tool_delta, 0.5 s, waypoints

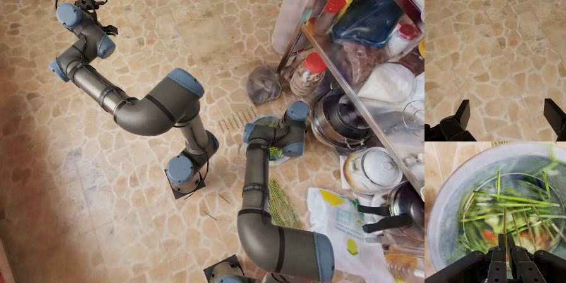R 310 1118 374, 0 100 0, -96 0 -27, 5. L -483 916 793, -4 87 50, 100 0 8, 87. Camera 1406, 0 95 30, 100 0 0

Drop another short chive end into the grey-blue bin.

R500500497500500500515 L500500500500500500500
